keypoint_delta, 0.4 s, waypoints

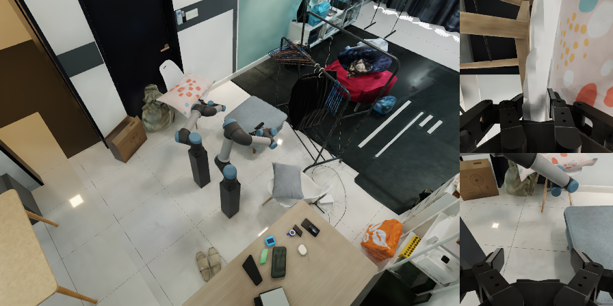R 224 1968 1739, -60 57 55, 68 1 73, 82. L -383 2311 2553, -62 1 79, 0 -100 1, 21. Camera 2728, 0 80 60, 100 0 0

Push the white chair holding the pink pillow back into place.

R500500500497500496503500503 L495497505497520498497477499
